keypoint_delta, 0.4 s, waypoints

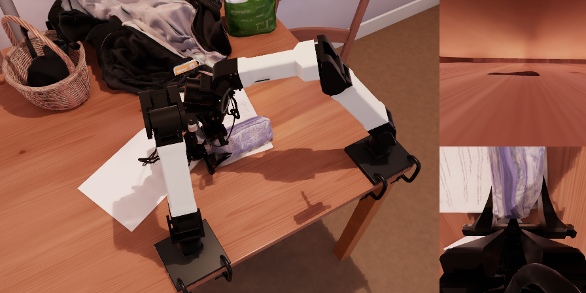R -34 1061 746, -19 98 -8, 35 -1 -94, 22. L 17 1119 756, 90 27 34, -35 1 94, 55. Camera 1146, 0 83 56, 100 0 0

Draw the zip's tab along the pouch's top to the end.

R499503500504501497501501505 L500500501514498460485499536
